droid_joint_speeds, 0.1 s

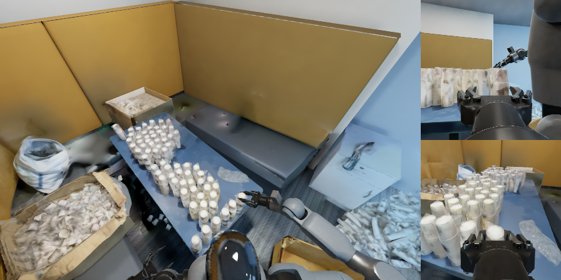R joints -92 0 56 127 75 -20 -22, 422 -126 171, 46 74 -49, 85 -52 0, 40. L joints 139 -66 -74 -117 -66 -32 82, 138 256 128, 61 -79 10, -79 -61 0, 82. Camera -43 57 1143, 68 -1 -73, 0 -100 0

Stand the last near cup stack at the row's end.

[-0.01, -0.02, -0.01, -0.01, 0.01, 0.03, 0.00, 0.78, 0.00, 0.00, 0.00, 0.00, 0.00, 0.00, 0.00, 0.20]
